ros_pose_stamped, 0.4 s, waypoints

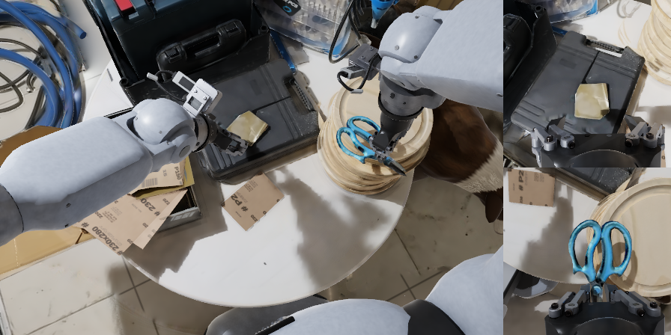R 282 -341 243, -16 -6 -99, 41 -91 -2, 22. L 493 -116 155, 21 -45 -87, -91 -41 -1, 90. Camera 129 13 1021, 29 -15 -94, -44 -90 0
right_pose: {position: {x: 0.2822, y: -0.3405, z: 0.2432}, orientation: {x: 0.974, y: 0.209, z: -0.085, w: 0.010}}
right_gripper: {position: 0.0220}
left_pose: {position: {x: 0.4934, y: -0.1164, z: 0.1552}, orientation: {x: 0.810, y: -0.528, z: 0.217, w: 0.137}}
left_gripper: {position: 0.0895}

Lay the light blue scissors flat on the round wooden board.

right_pose: {position: {x: 0.3201, y: -0.3873, z: 0.2422}, orientation: {x: 0.968, y: 0.236, z: -0.085, w: 0.018}}
right_gripper: {position: 0.0003}
left_pose: {position: {x: 0.4935, y: -0.1164, z: 0.1552}, orientation: {x: 0.809, y: -0.528, z: 0.217, w: 0.138}}
left_gripper: {position: 0.0898}
